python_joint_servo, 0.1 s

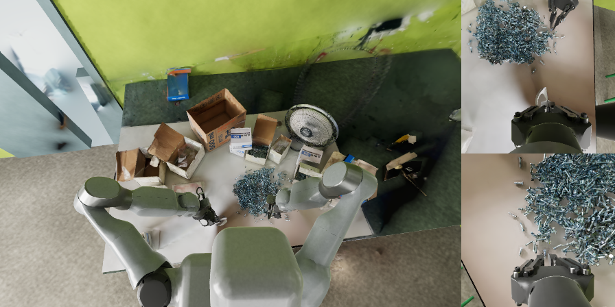R joints 60 63 -144 119 87 -19 -2, 317 -251 11, 0 0 -100, 97 -26 0, 13. L joints 133 50 -65 -123 -88 22 1, 270 45 71, -5 -48 -88, -93 -29 21, 1. Camera 42 9 1288, 45 -2 -89, -1 -100 1
right.servo_j([1.055, 1.106, -2.516, 2.081, 1.519, -0.338, -0.029])
right.gripper.move(0.013)
left.servo_j([2.322, 0.868, -1.138, -2.145, -1.540, 0.387, 0.024])
left.gripper.move(0.001)

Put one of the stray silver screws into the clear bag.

right.servo_j([1.051, 1.105, -2.514, 2.080, 1.517, -0.334, -0.029])
right.gripper.move(0.012)
left.servo_j([2.320, 0.870, -1.139, -2.147, -1.543, 0.389, 0.020])
left.gripper.move(0.000)
